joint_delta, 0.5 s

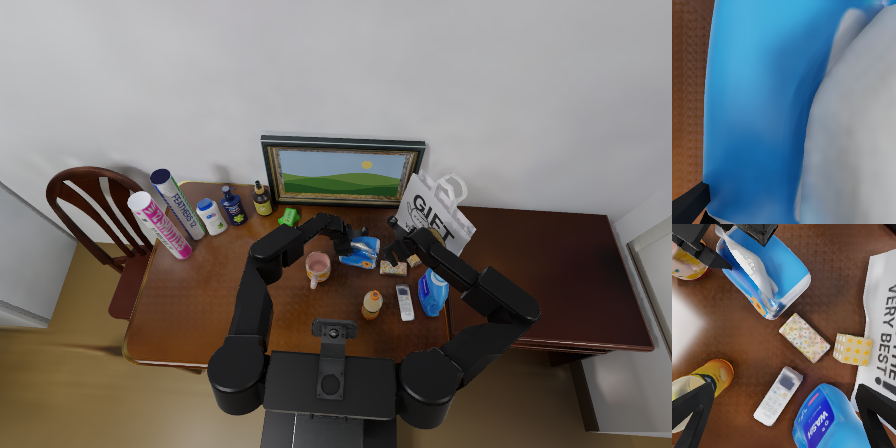R joints -64 49 70 -106 -73 -13 74, 455 -196 261, 26 22 -94, 64 -77 0, 99. L joints 67 -4 -90 37 58 -45 -44, 540 -33 89, 2 -34 -94, -99 -11 1, 72. Camera -87 -4 1350, 50 2 -87, 6 -100 1

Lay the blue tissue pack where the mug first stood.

R500500500500500500500501 L507495505505501504500460
